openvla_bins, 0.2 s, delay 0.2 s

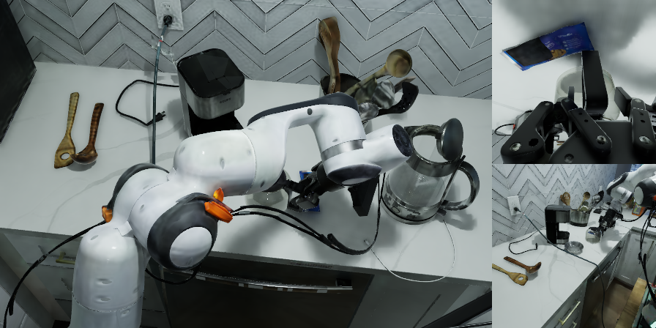R 135 73 1219, -50 36 79, -40 71 -58, 58. Camera 1090, 0 -61 -79

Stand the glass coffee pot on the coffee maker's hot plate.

126 129 130 128 128 128 168
